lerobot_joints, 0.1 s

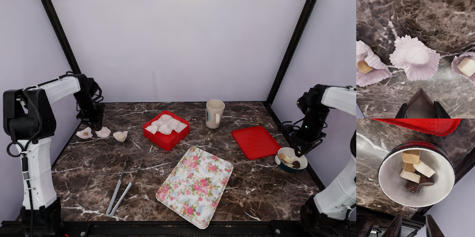R joints -10 95 74 -78 6 -38, 246 -471 115, -17 -5 -98, 43 -90 -3, 31. L joints -1 123 109 -74 0 3, 421 397 93, 1 0 -100, -6 -100 0, 32. Camera -171 -3 652, 76 1 -65, 0 -100 -1
{"right_j1.pos": -9.9, "right_j2.pos": 94.7, "right_j3.pos": 74.0, "right_j4.pos": -77.9, "right_j5.pos": 5.6, "right_j6.pos": -38.4, "right_grip.pos": 33, "left_j1.pos": -0.6, "left_j2.pos": 123.4, "left_j3.pos": 108.6, "left_j4.pos": -74.1, "left_j5.pos": -0.3, "left_j6.pos": 3.3, "left_grip.pos": 34}

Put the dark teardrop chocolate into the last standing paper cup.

{"right_j1.pos": -9.9, "right_j2.pos": 94.7, "right_j3.pos": 74.0, "right_j4.pos": -77.9, "right_j5.pos": 5.6, "right_j6.pos": -38.4, "right_grip.pos": 32, "left_j1.pos": -0.8, "left_j2.pos": 127.6, "left_j3.pos": 113.2, "left_j4.pos": -73.8, "left_j5.pos": -0.2, "left_j6.pos": 3.4, "left_grip.pos": 23}
